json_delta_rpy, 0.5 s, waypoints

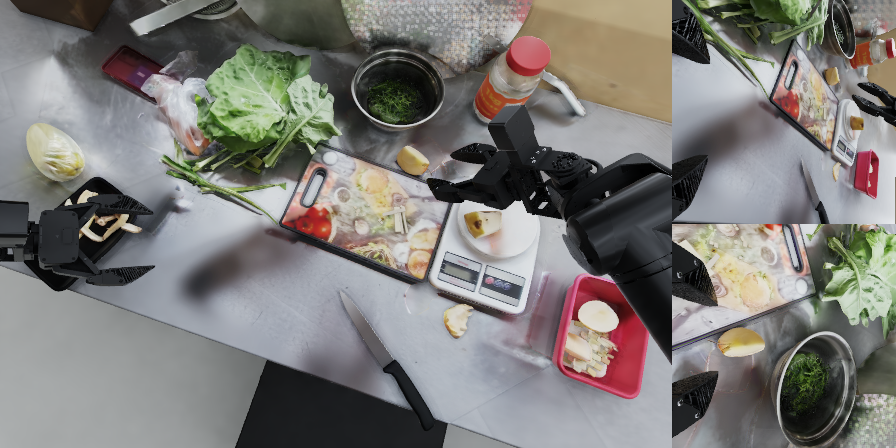R 603 11 88, 31 61 -74, 90 -43 2, 66. L 307 444 110, 41 -71 -57, -89 -44 -9, 88. Camera 234 96 771, 28 9 -95, 32 -95 0

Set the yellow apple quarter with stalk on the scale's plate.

{"right": {"position": {"x": 25.4, "y": 35.9, "z": -27.0}, "rotation": {"roll": 3.1, "pitch": 0.5, "yaw": 2.2}, "grip": 0.68}, "left": {"position": {"x": 0.2, "y": 0.2, "z": 0.1}}}
